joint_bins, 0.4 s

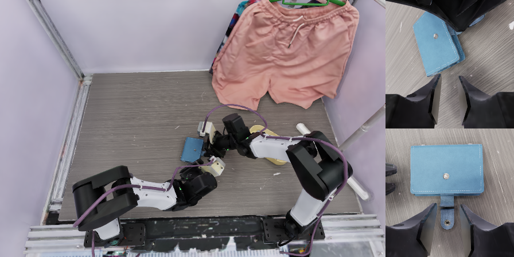R joints 32 103 48 7 -32 -29, 299 -25 36, 20 76 -61, 96 -27 -1, 34. L joints -70 99 37 16 -45 4, 231 32 37, 83 -21 -52, -51 -66 -55, 24. Camera -94 29 904, 49 0 -87, -3 -100 -1

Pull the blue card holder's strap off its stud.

128 132 127 134 128 129 84 123 136 129 134 125 178 71
